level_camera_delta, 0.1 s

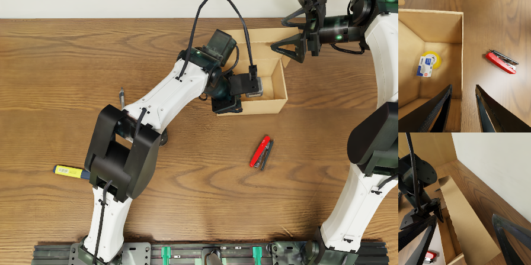R 200 548 444, -85 46 26, 38 17 91, 90. L 109 692 328, 56 83 0, 6 -4 -100, 40. Camera 789, 0 94 33, 100 0 0

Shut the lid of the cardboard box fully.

R499501500499500500501 L501470507505500498509
